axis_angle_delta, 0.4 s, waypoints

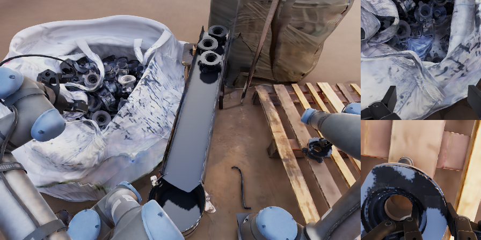R 409 -826 229, 1 -13 -99, 17 -98 13, 36. L 372 406 608, 48 2 -88, 1 -100 -2, 88. Camera -123 -14 1148, 63 0 -78, -2 -100 -2

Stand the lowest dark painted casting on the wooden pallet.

right position: 0.0 -0.4 -0.5; rotation: 0.99 0.14 -0.01 0.8; gripper: 0.0
